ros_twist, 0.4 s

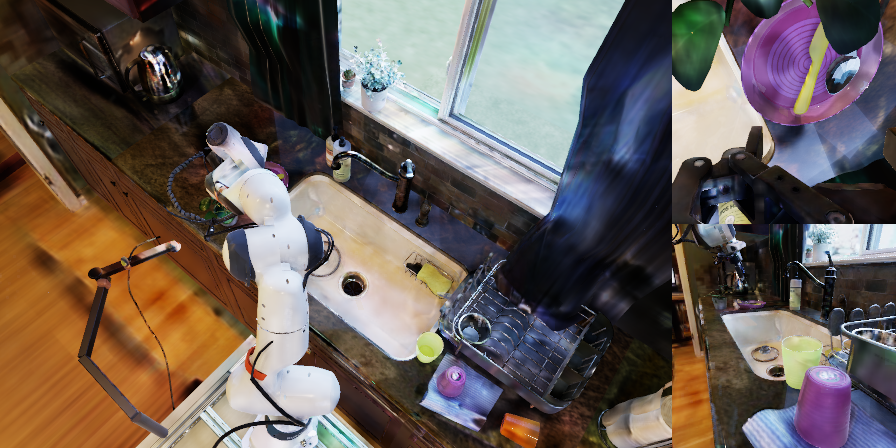R 473 619 157, 39 13 -91, 24 94 24, 87. Camera -128 -277 1429, 40 36 -84, 67 -74 0

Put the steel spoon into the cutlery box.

twist: {linear: {x: -0.055, y: 0.108, z: 0.059}, angular: {x: 0.28, y: 0.23, z: -0.32}}
gripper: {position: 0.087}
